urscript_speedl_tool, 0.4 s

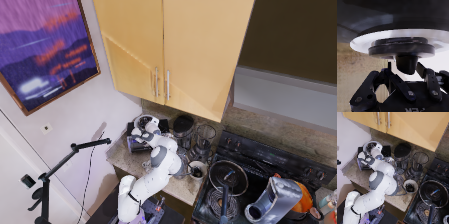R -206 1085 1126, -35 41 84, -92 0 -38, 56. Camera 1354, 0 66 75, 100 0 0

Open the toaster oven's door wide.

speedl(in_tool([-0.055, 0.002, -0.061, 0.01, 0.06, 0.01]), a=5)
rq_move(83)
